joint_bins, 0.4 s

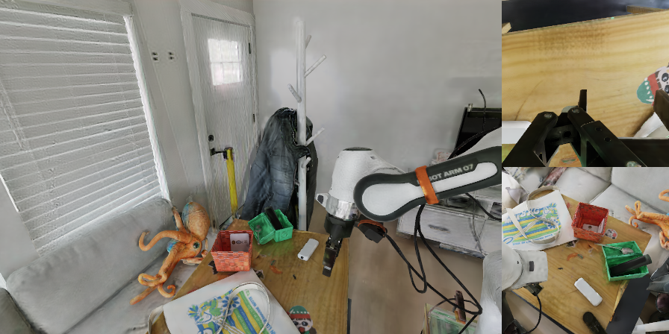R joints 3 -32 -6 -152 10 125 -9, 390 17 104, 9 19 -98, -4 98 19, 66. Camera 281 572 635, 49 -79 -37, -86 -51 -6

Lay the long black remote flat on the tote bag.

114 182 123 178 119 137 152 145
